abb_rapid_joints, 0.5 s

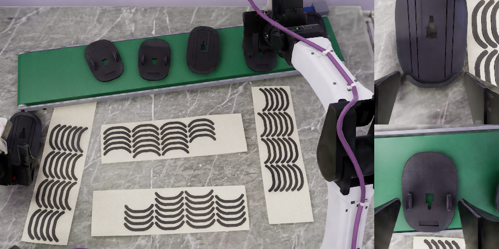R joints 11 131 107 -24 2 2, 570 -203 74, 67 9 -74, 13 -99 0, 79. L joints 32 70 18 6 30 28, 263 384 23, 77 -11 -62, -14 -99 0, 85. Camera 2 -5 863, 39 -1 -92, 3 -100 2
T_ROB_R: MoveAbsJ [10.6,130.7,107.0,-24.1,2.0,1.9], vmax, fine, tool0;
T_ROB_R: g_MoveTo 79.3;
T_ROB_L: MoveAbsJ [31.8,70.4,17.6,6.4,29.6,27.7], vmax, fine, tool0;
T_ROB_L: g_MoveTo 85.3;

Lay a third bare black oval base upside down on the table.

T_ROB_R: MoveAbsJ [10.9,132.3,105.1,-21.4,2.7,2.3], vmax, fine, tool0;
T_ROB_R: g_MoveTo 78.9;
T_ROB_L: MoveAbsJ [31.8,70.4,17.6,6.5,29.5,27.7], vmax, fine, tool0;
T_ROB_L: g_MoveTo 86.0;
